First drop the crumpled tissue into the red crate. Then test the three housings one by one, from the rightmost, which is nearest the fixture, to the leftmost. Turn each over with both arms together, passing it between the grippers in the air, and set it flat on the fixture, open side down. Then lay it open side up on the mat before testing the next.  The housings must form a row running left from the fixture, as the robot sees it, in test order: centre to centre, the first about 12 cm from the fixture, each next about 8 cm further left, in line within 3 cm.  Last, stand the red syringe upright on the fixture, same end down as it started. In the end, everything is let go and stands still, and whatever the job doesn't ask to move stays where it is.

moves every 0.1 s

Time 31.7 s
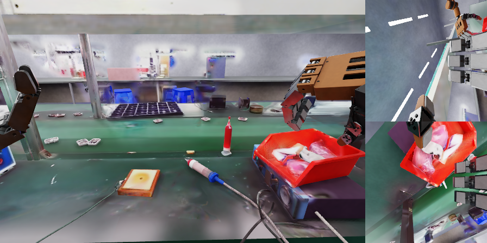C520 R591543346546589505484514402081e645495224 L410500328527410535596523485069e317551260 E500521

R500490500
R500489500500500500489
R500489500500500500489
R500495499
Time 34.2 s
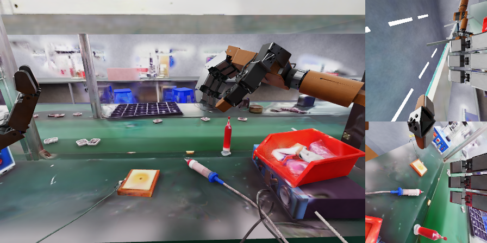C520 R522528357453583470501466406069e650518281 L410500328527410535596523485069e317551259 E500521

hold
hold
L500500502501500501500e500499500
L499497509503498502500e501496499
L499494519505496504500e501491498
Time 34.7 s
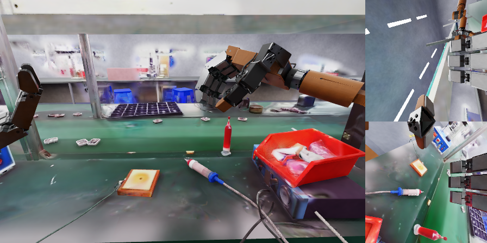C520 R522528357453583470501466406069e650518281 L410499330529410532596527487069e317549259 E500521

L498493528508495506500e502487498
L497493537511494509500e503484498
L497493543513493513500e505479499
L497496548515492517500e507475500
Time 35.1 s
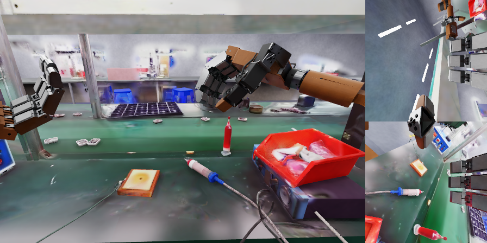C520 R522528357453583470501466406069e650518281 L409495346542411518590543502069e319541259 E500521

L498501553517492522500e509473502
L500506555518493527500e512471505
L502513556519494532500e515470508
L505522557519496538500e518469510
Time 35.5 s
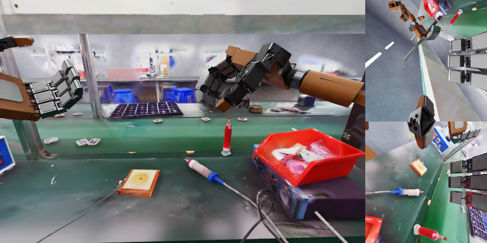C520 R522528357453583470501466406069e650518281 L410499369576435500563574526069e324528261 E500521

L506532556518498543500e521469514
L506542553517500547500e524471517
L507552550515502550500e527472519
L505561547514504554500e530474522
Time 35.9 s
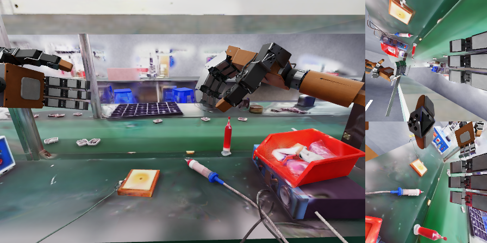C520 R522528357452583470501466406069e650518281 L413518391599504489502588547069e335516268 E500521

L501567542512507557500e531478524
L496569537510509557500e532482525
L492569533508511556500e534485526
L487567528506513555500e534489526
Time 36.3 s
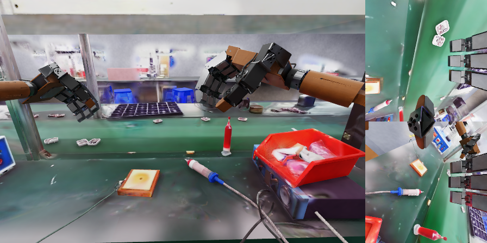C520 R522528357452583470501466406069e650518281 L410547407559579483445555563069e348508278 E500521

L484562525504513553500e533493525
L482554521503513549500e532495524
L483545518502514544500e530498521
L485537515502513540500e527500519
